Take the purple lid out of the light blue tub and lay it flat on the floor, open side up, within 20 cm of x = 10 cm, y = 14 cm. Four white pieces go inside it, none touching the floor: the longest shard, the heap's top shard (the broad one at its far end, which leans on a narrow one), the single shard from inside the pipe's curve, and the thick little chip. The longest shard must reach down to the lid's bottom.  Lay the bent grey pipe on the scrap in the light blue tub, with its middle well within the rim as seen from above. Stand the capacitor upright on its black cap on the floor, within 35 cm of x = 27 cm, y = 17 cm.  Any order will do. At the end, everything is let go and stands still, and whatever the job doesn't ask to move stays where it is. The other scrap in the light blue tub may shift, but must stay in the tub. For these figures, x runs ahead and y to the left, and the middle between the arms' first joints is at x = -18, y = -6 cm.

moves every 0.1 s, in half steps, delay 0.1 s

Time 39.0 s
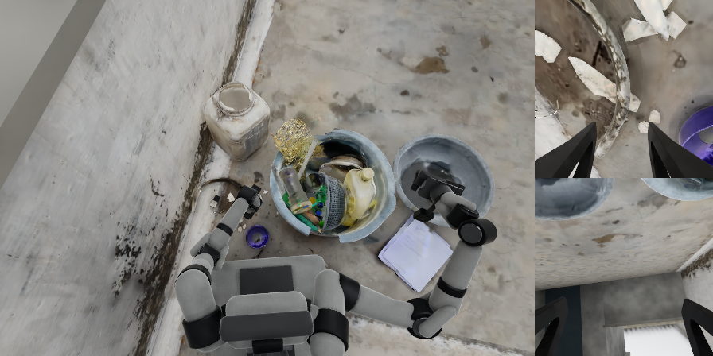C569 R630722334518564575407487534089e605727231 L470834335481598501585517451041e449756274

L504504502e517516489
L510502495
L510496499
L508496499
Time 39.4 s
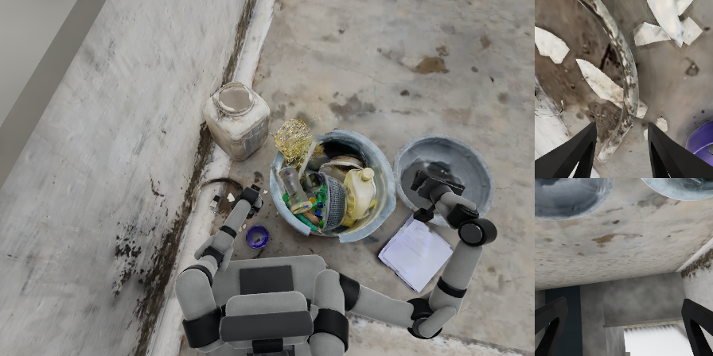C569 R630722334518564575407487534089e605727231 L469836336477597503586521453041e452758273

L506496498
L504496500
hold
hold
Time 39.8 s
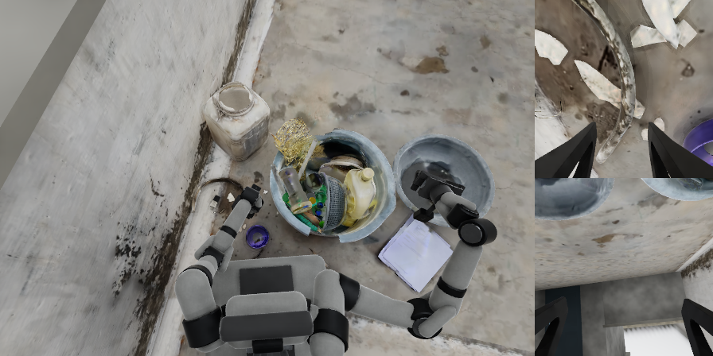C569 R630722334518564575407487534089e605727231 L470835336478598503586520453041e452758273

hold
L500518498
L498534500
L498538500
L498530502
